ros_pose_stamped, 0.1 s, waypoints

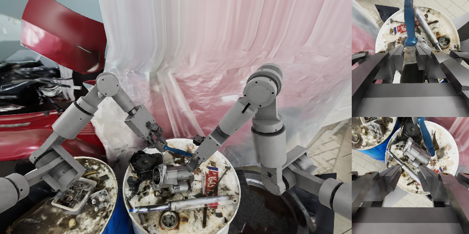R 482 -53 317, 24 30 -92, 77 -64 -1, 37. L 621 69 263, 1 -48 -88, -92 34 -20, 21. Base. Camera 102 2 786, 82 1 -58, 1 -100 -1
right_pose: {position: {x: 0.4817, y: -0.0535, z: 0.3170}, orientation: {x: -0.888, y: -0.414, z: -0.178, w: 0.088}}
right_gripper: {position: 0.0370}
left_pose: {position: {x: 0.6213, y: 0.0692, z: 0.2626}, orientation: {x: 0.533, y: -0.809, z: 0.210, w: 0.130}}
left_gripper: {position: 0.0215}
base: {forward: 0.0000, left: 0.0000, turn_left: 0.000}

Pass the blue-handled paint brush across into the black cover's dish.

right_pose: {position: {x: 0.4816, y: -0.0537, z: 0.3169}, orientation: {x: -0.887, y: -0.416, z: -0.180, w: 0.088}}
right_gripper: {position: 0.0392}
left_pose: {position: {x: 0.6610, y: 0.1195, z: 0.1926}, orientation: {x: 0.593, y: -0.749, z: 0.278, w: 0.097}}
left_gripper: {position: 0.0003}
base: {forward: 0.0000, left: 0.0000, turn_left: -0.002}
